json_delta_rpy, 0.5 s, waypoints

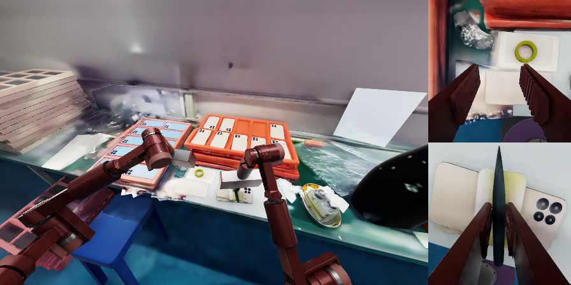R 594 -95 54, 26 3 -96, 9 -100 -1, 13. L 666 151 131, 42 -9 -90, -20 -98 0, 39. Base. Camera 219 0 646, 77 0 -64, 0 -100 0

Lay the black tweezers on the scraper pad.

{"right": {"position": {"x": 0.6, "y": 1.2, "z": -6.4}, "rotation": {"roll": -0.4, "pitch": -0.2, "yaw": 0.0}, "grip": 0.37}, "left": {"position": {"x": 0.0, "y": -0.1, "z": 0.0}, "grip": 0.44}}
